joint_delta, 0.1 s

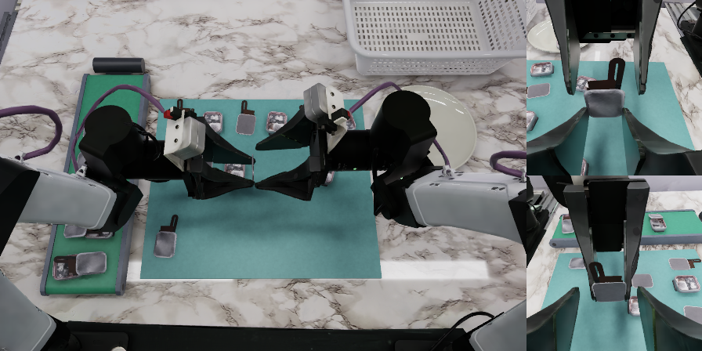R joints 27 100 37 62 -65 0, 266 3 152, -3 100 -1, 100 3 -2, 58. L joints -24 103 30 74 65 -1, 266 28 126, 3 -100 -1, -100 -3 2, 34. Camera 7 3 704, 40 0 -92, 2 -100 1

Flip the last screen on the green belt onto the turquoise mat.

R510508506503513503501 L500499500500500500489
